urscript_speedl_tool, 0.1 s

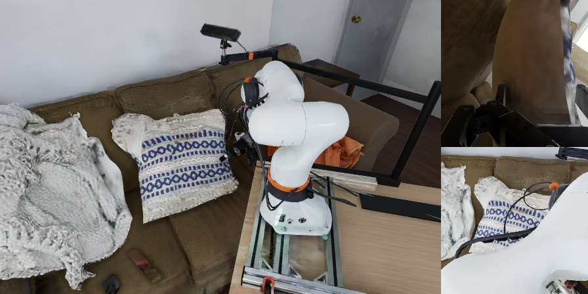R -5 902 1095, -78 24 -58, 15 -82 -55, 78. Camera 1041, 0 59 80, 100 0 0

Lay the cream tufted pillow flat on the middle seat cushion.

speedl(in_tool([0.126, 0.044, -0.053, -0.04, -0.02, 0.43]), a=5)
rq_move(146)
